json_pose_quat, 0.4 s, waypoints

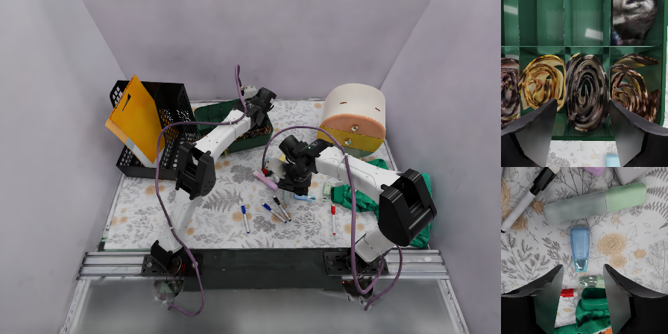R 246 -133 78, 10 16 -98, 97 -22 7, 44. L 513 45 116, 70 20 -68, 27 -96 -1, 58. Camera -129 24 849, 52 2 -86, 0 -100 -2
{"right": {"position": [0.246, -0.133, 0.078], "rotation": [0.030, -0.776, -0.623, -0.092], "gripper": 0.044}, "left": {"position": [0.513, 0.045, 0.116], "rotation": [0.058, -0.909, -0.123, -0.393], "gripper": 0.058}}

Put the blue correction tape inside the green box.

{"right": {"rotation": [0.031, -0.776, -0.624, -0.092]}, "left": {"position": [0.514, 0.041, 0.143], "rotation": [0.055, -0.909, -0.125, -0.393], "gripper": 0.057}}
